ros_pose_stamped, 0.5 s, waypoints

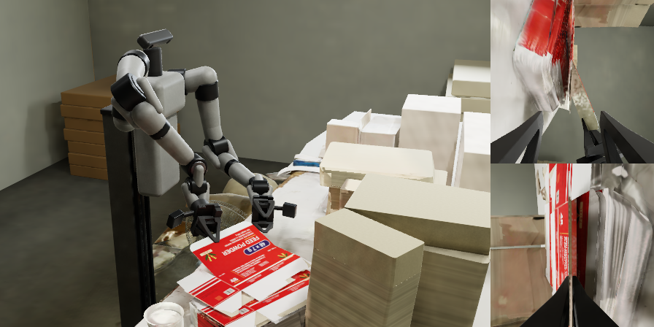R 377 -402 125, 66 -66 -36, -36 14 -92, 2. L 448 -189 91, 41 -91 -3, 5 -1 100, 49. Camera 926 -1647 841, -33 88 -34, 94 35 0
right_pose: {position: {x: 0.3768, y: -0.4016, z: 0.1254}, orientation: {x: -0.371, y: 0.736, z: -0.539, w: 0.175}}
right_gripper: {position: 0.0018}
left_pose: {position: {x: 0.4480, y: -0.1891, z: 0.0906}, orientation: {x: 0.698, y: 0.168, z: 0.132, w: 0.684}}
left_gripper: {position: 0.0491}

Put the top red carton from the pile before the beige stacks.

right_pose: {position: {x: 0.3611, y: -0.3691, z: 0.1287}, orientation: {x: -0.408, y: 0.712, z: -0.531, w: 0.211}}
right_gripper: {position: 0.0000}
left_pose: {position: {x: 0.4479, y: -0.1892, z: 0.0907}, orientation: {x: 0.698, y: 0.168, z: 0.132, w: 0.684}}
left_gripper: {position: 0.0494}
